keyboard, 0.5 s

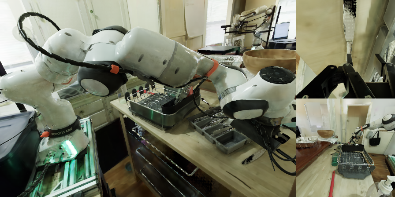R 414 443 453, 32 90 31, -44 -14 89, 38. Camera 496, -5 43 90, 99 11 0

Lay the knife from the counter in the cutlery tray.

-
